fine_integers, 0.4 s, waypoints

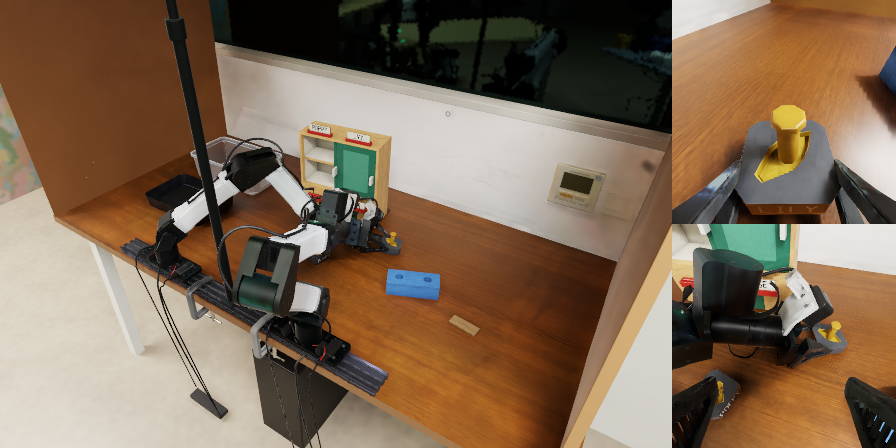R 280 -176 163, 84 23 -50, 26 -96 1, 92. L 436 -209 26, 37 -85 -38, -91 -41 2, 60. Camera -598 -742 901, 67 47 -57, 57 -82 -1
28020,-17598,16266,-25885,-3536,-15030,9205,43552,-20895,2578,18500,-11720,12260,6022

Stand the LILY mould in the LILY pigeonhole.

28024,-17605,16267,-25883,-3521,-15029,9240,42296,-16526,8325,19893,-9669,14099,1925
